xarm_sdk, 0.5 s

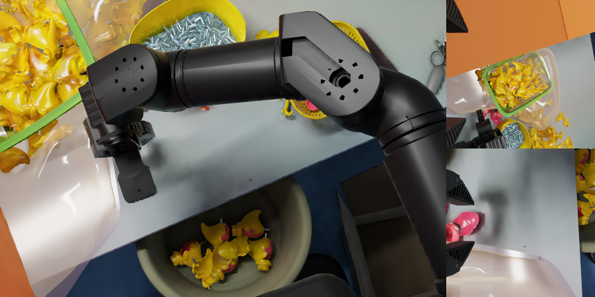R 450 96 44, 12 0 -99, -1 100 0, 52. L 371 345 524, 52 -15 -84, -26 -97 2, 108. Camera 150 16 1026, 23 -8 -97, -34 -94 0
right.set_servo_cartesian([450.0, 96.1, 44.4, 179.9, 6.9, -179.3])
right.set_gripper_position(413)
left.set_servo_cartesian([371.4, 345.0, 524.3, 178.9, -33.1, -14.3])
left.set_gripper_position(850)

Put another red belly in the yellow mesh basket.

right.set_servo_cartesian([455.8, 96.9, 18.6, 179.9, 6.9, -179.0])
right.set_gripper_position(423)
